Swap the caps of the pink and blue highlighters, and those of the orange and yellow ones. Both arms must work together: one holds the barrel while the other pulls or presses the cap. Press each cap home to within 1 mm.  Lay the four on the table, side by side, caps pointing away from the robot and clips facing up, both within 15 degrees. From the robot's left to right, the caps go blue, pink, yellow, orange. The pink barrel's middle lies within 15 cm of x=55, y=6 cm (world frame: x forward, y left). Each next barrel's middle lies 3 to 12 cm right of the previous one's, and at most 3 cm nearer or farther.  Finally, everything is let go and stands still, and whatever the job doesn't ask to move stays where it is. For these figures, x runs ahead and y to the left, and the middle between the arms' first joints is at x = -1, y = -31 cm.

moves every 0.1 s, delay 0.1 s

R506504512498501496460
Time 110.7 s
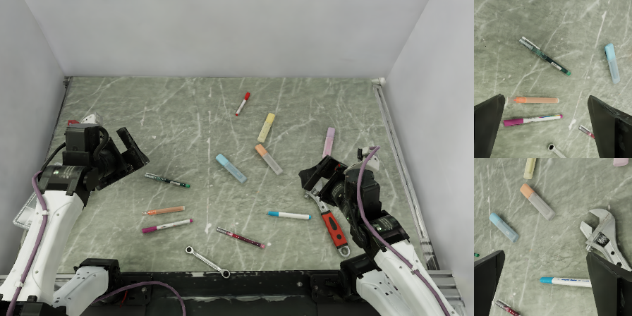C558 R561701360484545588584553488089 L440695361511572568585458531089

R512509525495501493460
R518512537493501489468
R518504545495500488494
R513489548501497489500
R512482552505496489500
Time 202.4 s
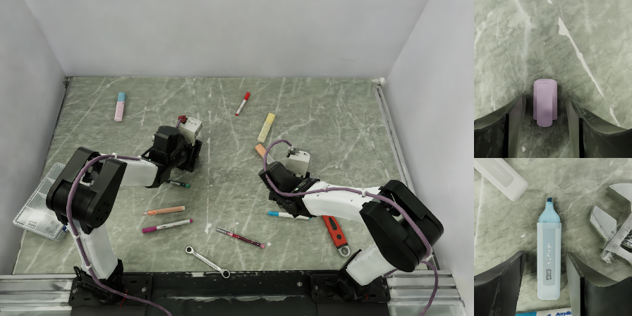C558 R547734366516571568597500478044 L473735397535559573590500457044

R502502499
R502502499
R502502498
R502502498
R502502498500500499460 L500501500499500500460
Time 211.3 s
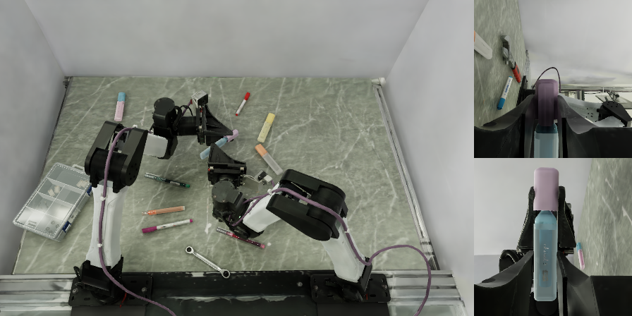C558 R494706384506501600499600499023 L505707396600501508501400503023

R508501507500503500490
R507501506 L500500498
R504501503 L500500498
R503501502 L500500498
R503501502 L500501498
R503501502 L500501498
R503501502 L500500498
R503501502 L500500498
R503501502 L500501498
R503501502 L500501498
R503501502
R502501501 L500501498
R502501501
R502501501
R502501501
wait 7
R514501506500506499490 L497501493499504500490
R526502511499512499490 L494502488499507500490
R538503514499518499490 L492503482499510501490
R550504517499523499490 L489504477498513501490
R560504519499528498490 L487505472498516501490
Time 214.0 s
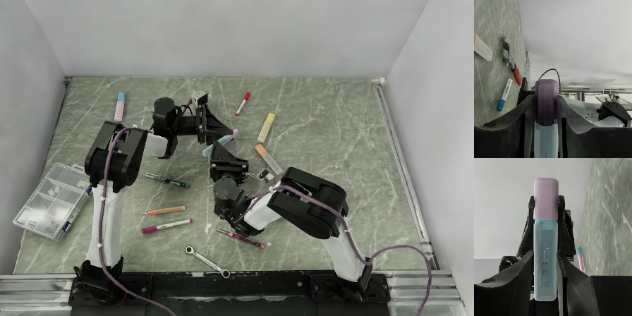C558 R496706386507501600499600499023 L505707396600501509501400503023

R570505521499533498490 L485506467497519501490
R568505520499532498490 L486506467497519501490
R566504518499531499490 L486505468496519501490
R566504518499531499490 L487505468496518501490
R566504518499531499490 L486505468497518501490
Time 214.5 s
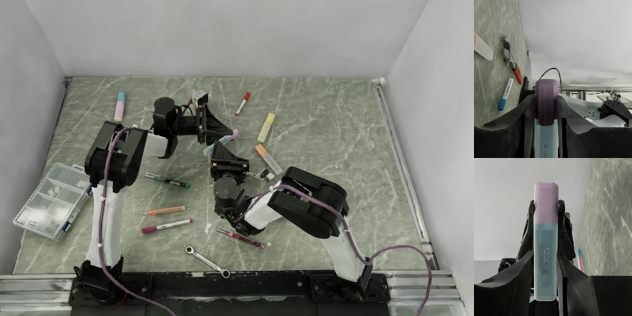C558 R496706387508501600500600499023 L505707396600501508501400502023

R553504515499525499490 L490504473497515501490
R541503512499520499490 L493503478498512500490
R542503513499520499490 L493503478498512500490
R533502510500516500490 L495502482498510500490
R525502507500512500490 L496502485498508500490
R519501506500509500490 L497502488499506500490
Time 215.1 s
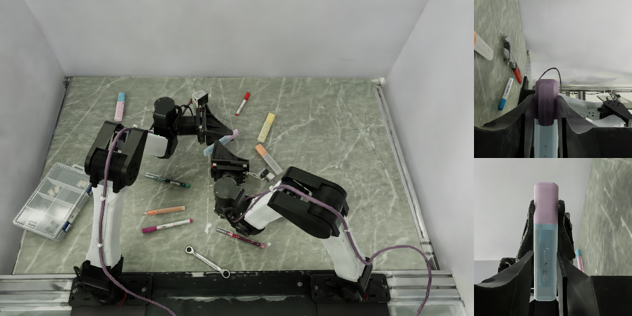C558 R496706387508501600500600499023 L505707396600501508501400502023

R519502506500510500490 L497502488499506500490
R515502504500508500490 L497502491499505500490
R511501503500506500490 L497501493499504500490
R508501502500504500490 L497501494499503500490
R506501501500503500490 L498501496499502500490
R503501500500502500490 L499501497
R500501499500501500490 L499500498499501500490
R498501498500500500490 L500500499499500500490
R497501497
R497501497
R498501498
R498501498
R498501498
R498501498
R498501498
R498501498
R498501498
R498501498
R498501499
hold
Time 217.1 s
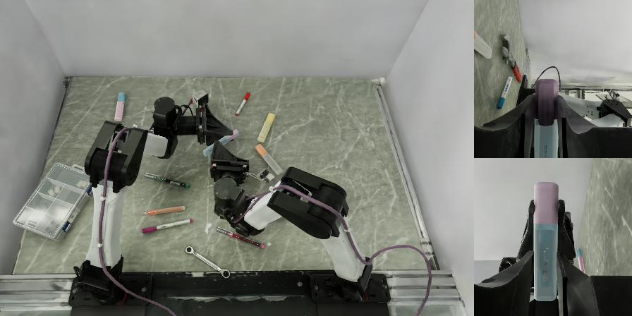C558 R496706386509501600499600499023 L505707396600501507501400503023

hold
hold
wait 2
R499500500500498500522
R499500500500499500522
R499500500500499500521
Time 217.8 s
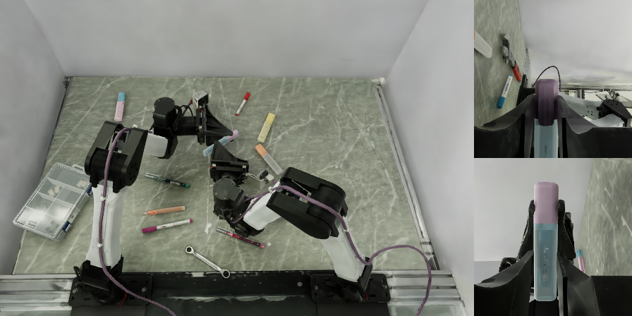C558 R496706386509501600499600499033 L505707395600501506501400504023

R498500499 L500498507501496500490
R497500498 L499498510501495500490
R497500498 L499498510501495500490
R497500498 L499498509501495500490
R498500499 L500498507501496500490
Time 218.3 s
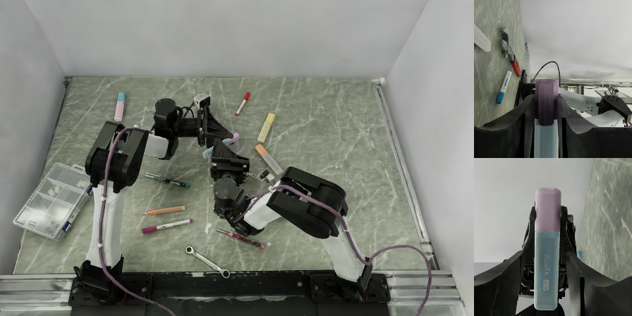C558 R497706387510501600499600499044 L506708394600501504501400504023

L500498505
R510501494498498497500 L489498513504496502490
R520502489496497494500 L477499522506494505490
R522502488495497494500 L476499522506494505490
R523497497493496491500 L469495528509490508490
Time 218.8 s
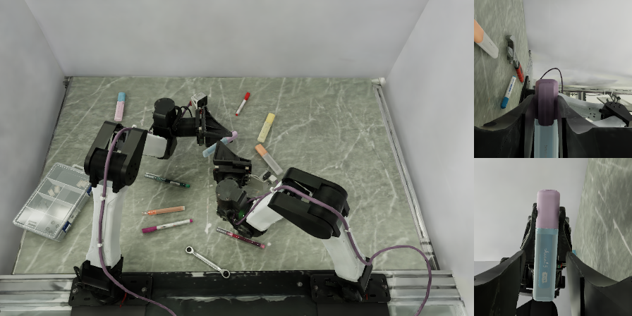C558 R499709385509503600503600497044 L503710397599504510504400505023

R521496509491495489500 L467491528513489510490
R520502512490495487500 L472489524513490510490
R520509515487494483500 L469489526515489512490
R518514515484492479500 L466494527515488514490
R514514511486492481500 L472497522512490513490
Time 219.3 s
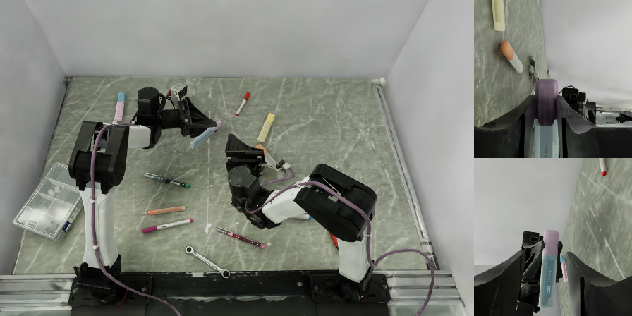C558 R507706390507510599513599489044 L491710407596514525515401496023

R515511515485492480500 L469497524512489514490
R513508518485491480500 L467496526513489516490
R509504515488492483500 L473493521511491514490
R512501517488492482500 L469491524512490516490
R513502517486491480500 L466491525513489517490
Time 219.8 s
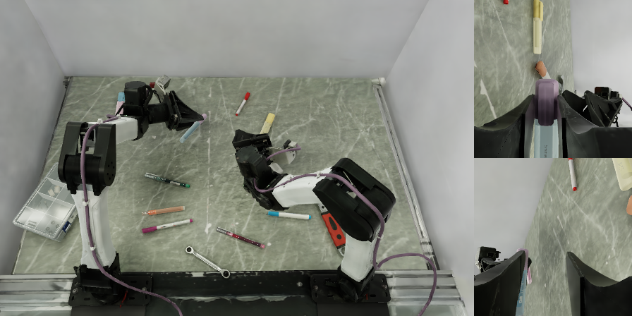C558 R514711397505525597534590475044 L480714415587527541533406491023

R509500513489492484500 L473490520511492514490
R512498517488492483500 L469490523512491516490
R515501518486491481500 L466491525512490518490
R511499514489492484500 L473489521511493515490
R514501517488492482500 L469488524512492517490
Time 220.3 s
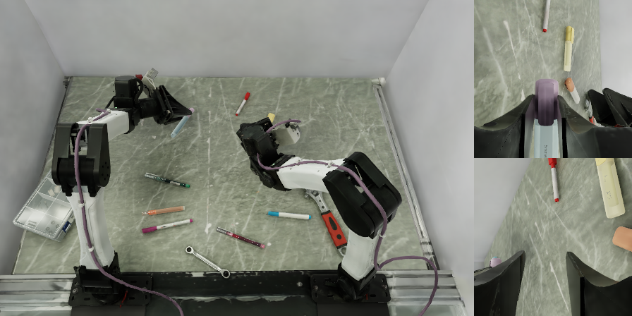C558 R519711406504538593552578466044 L469716423575539553552415489023

R516510517485492479500 L465488526512491520490
R511512512487493482500 L472487521510493516490
R514513516485492481500 L468487524510492518490
R518517516483492478500 L464489525510491520490
R520517522481491476500 L459491530511489524490
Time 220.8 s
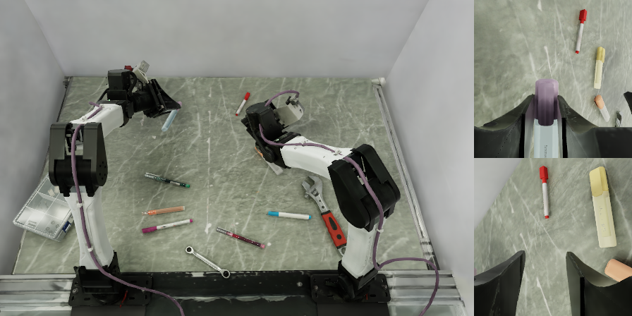C558 R523711414506548588567563461044 L459717430560548564569429489023

R523515525481491474500 L454493533511488526490
R525518522480491473500 L452498533509488527490
R525520520478490473500 L452502533508489528490
R519518509482492479500 L464507524504492521490
R520518508482492479500 L463516522502492521490
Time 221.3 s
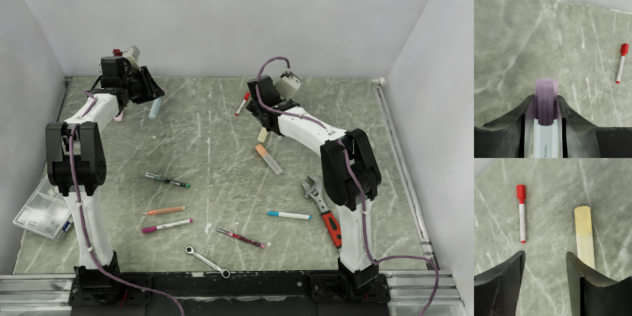C558 R530713428514560579583536458044 L445713441535553577588453492023

R521518509482492478500 L462520522500492523490
R517512509486493483500 L468515520501494519490
R519523509486494483500 L465515522502493520490
R522534505485495482500 L463516523501493521490
R517529507488496485500 L467513522502494518490
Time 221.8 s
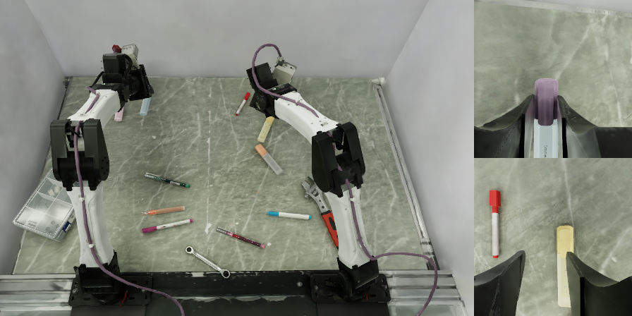C558 R534719435520568571591513461044 L434718447515559579597475500023

R513522502491497489500 L469521520501495517490
R512509495494499492500 L473527514500495515490
R508496496498499495500 L475527516501496513490
R506492500500500497500 L478523517502497512490
R506492500 L484512516504498508490
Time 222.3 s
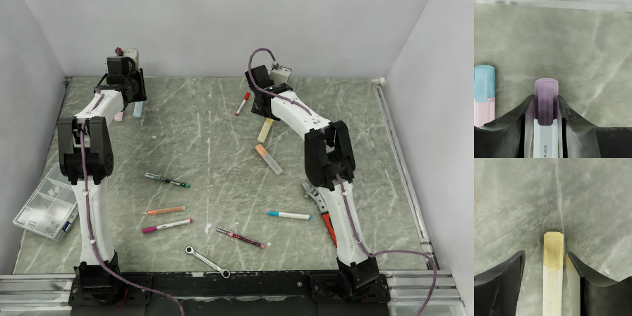C558 R536727436524572565593501464044 L425727451500563578600493506023

R506492500 L488505515505499506490
R506492500 L491501514506499503490
R505493501 L493503514506500502490
R504493501 L494507512505500502490
R502493501 L494511510503500502490
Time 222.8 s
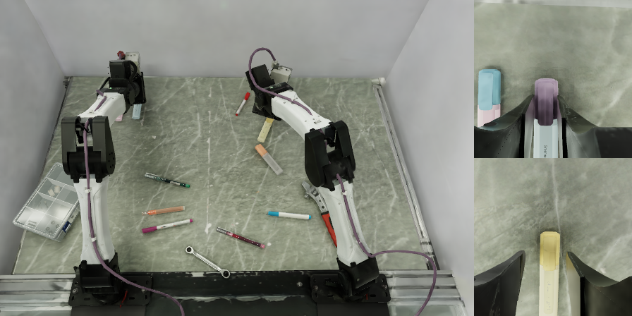C558 R537727436525572564593500464044 L423731453496561579600498507023

R501495501 L494513508
R500496500 L495513507
R500496500 L495511507
R499496500 L496509506
R499497500 L496507505
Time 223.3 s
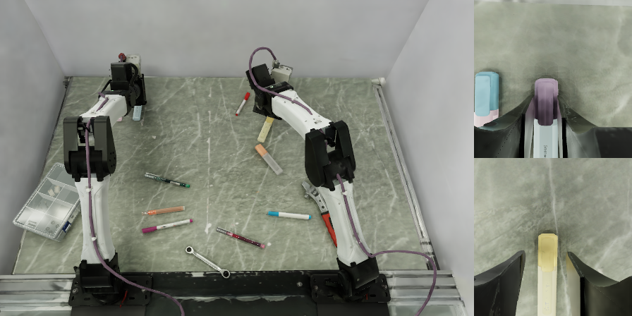C558 R538726436526572564593499464044 L423733454495561579600499507023

R499497500 L496507505
R499497500 L496508504
R499497500 L496508504
R499497500 L496508503
R500497500 L497505502
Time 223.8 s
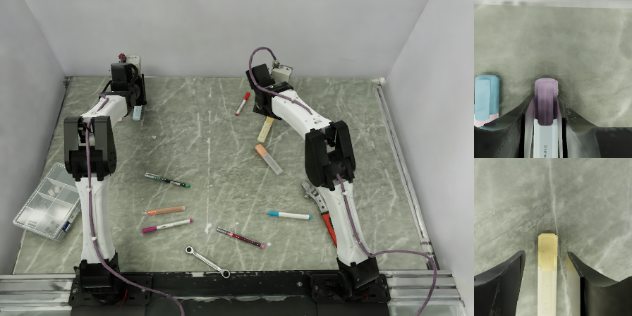C558 R538726436526572564593499464044 L422735455495560580600499507023

R500497500 L498501502
hold
hold
R500503500
R500504500
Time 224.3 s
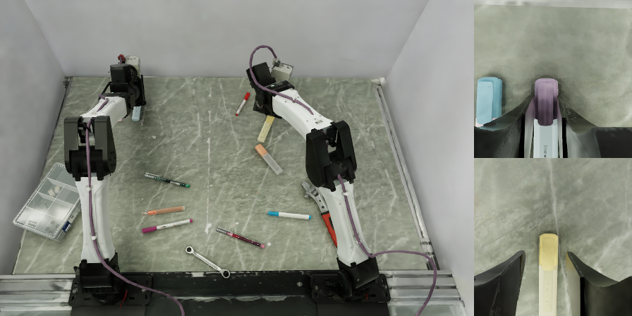C558 R538724436526571565593500464044 L421735455494559580600500507023

R500504500
R500504500
R500504500
R500504500
R500504500
R500504500
R500504500
R500503500
R500503500
R500503500
R500503500
R500503500
R500503500
R500509499 L501500499500500500518
R501515498500502500500 L501500499500500500518
R501521497 L500486502502500500521
R501523498 L501471505504500500506
R500519500 L501456506506500500500
R499517502 L501442509509500500500
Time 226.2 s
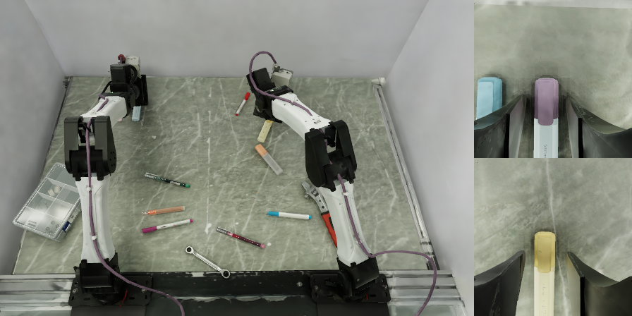C558 R539729435526572564593499464044 L421735455494560580600500507043

R499515502 L501435509511500500500
R499516502 L501426505509500500500
R500517500 L501420502508500500500
R500517499 L501428502507500500500
R501517498 L501440500507500500500
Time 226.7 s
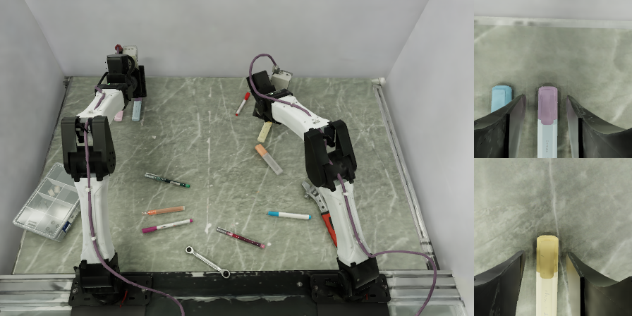C558 R538731436525571566593501463044 L421724457494557582600500507043

R501515499 L501466496503500500500
R501514498 L502485494500500499500
R501515498 L502492494499500499500
R501514498 L501494495
R501514497 L501495496500500500500
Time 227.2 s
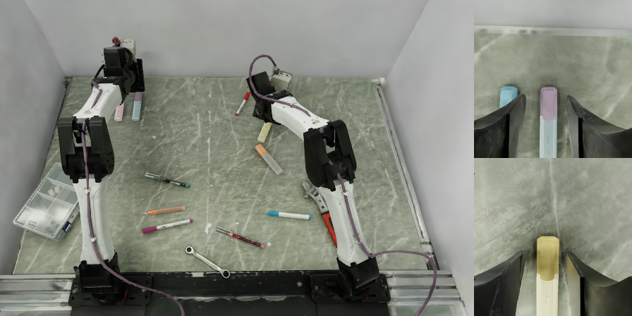C558 R538732436525571566593501463044 L421720457494558582600500507043

R501509497 L501497496
R500503499 L501500496499500499500
R500503498 L501503495
R500503498 L501506495498500499500
R501503498 L501507495
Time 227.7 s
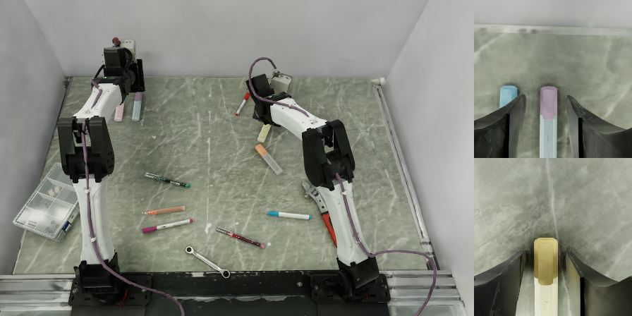C558 R539734436527571566592501462044 L421720457494558581600500507043

R501503498 L501507495
R501503498 L501507495
R500503498 L501507495
R500503498 L501507495
R500502498 L501504496
R501503498 L501499499
R501503498 L501495500
R501503498 L501494501
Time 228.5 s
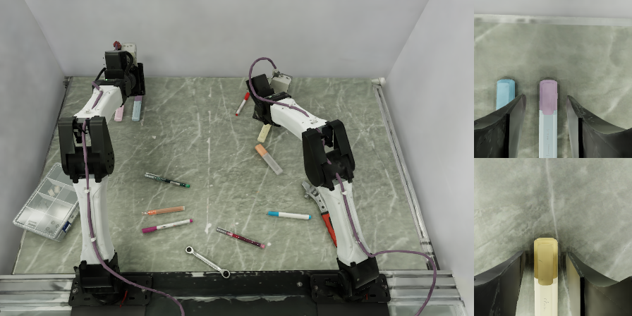C558 R539734436527571566592501462044 L421723455494560580600500507043

R500502498 L501494501
R501502498 L501493502
R501502498 L501492502
R501502498 L501493502
R500502498 L501493502
R500502498 L501493502
R501502498 L501494501
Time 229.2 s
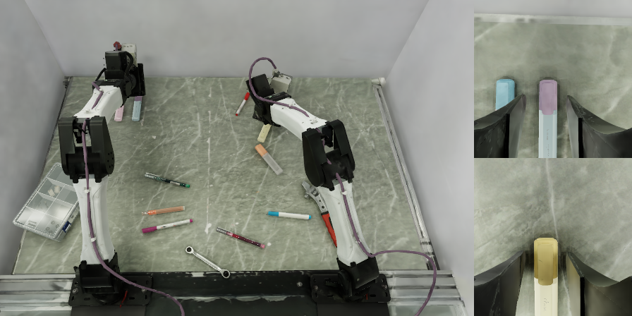C558 R539734436527571566592501462044 L421723455494560580600500507043

R501502498 L501494501
R501502498 L500495501
R500502498 L500495501
R501502498 L500495500
R501502498 L500495500
R501502498 L500495500
R501502498 L500496501
R500502498 L500497500
R501502498
R501502498
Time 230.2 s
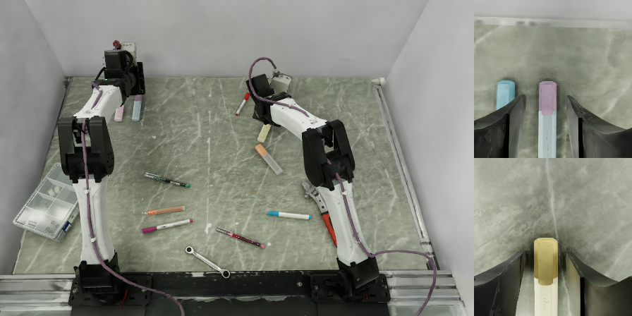C558 R539734436527571566592501462044 L421722455495559580600499507043

R501502498
R500502498
R500502498
R501502498499500499460
R501502498499500499460
R501502498498500499469
R501502498498500500479
R501502498498500500479
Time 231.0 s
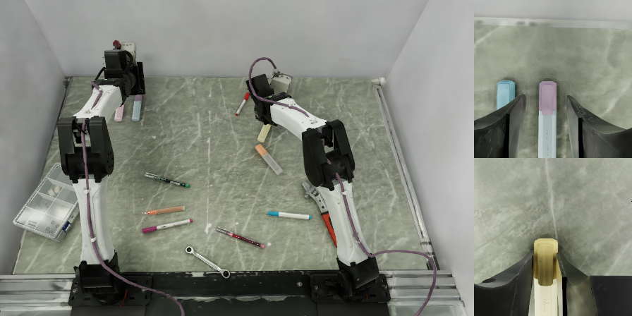C558 R539734436527570566592500461023 L421722455495559580600499507043

R500502498498500500479
R498486501501499501490 L506491495499500497514
R497469504503499502490 L512481490499501493514
R496455504505499504490 L519480484499501489510
R494440506507499506490 L524484479498502485500
R491426510512499509490 L527494477497502484500
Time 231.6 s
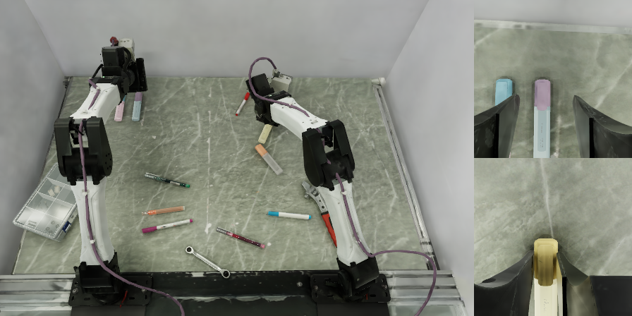C558 R540734434528572563592497461023 L424716453498558582600494507057

R489427513513499510490 L520504484496501487500
R488430515515499510490 L514510491496501492500
R488433517516499510490 L510510497497501495500
R484428512517498517490 L519508488497502490500
R484431512517498517490 L518508488497502491500
